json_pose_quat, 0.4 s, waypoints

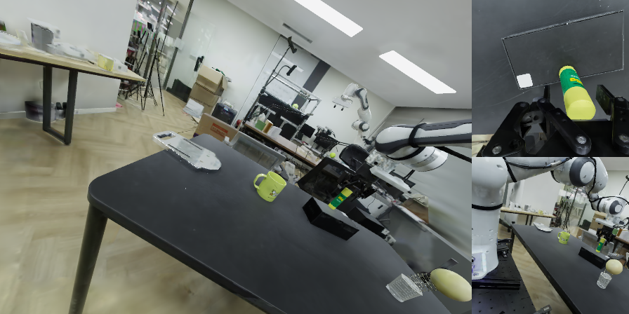R 795 -11 155, 4 0 -100, 1 100 0, 60. Camera 120 479 306, 93 2 -36, 20 -85 48
{"arm": {"position": [0.795, -0.011, 0.155], "rotation": [0.018, 0.004, 1.000, -0.002], "gripper": 0.060}}

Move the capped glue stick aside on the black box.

{"arm": {"position": [0.795, -0.010, 0.154], "rotation": [0.017, 0.003, 1.000, -0.003], "gripper": 0.020}}
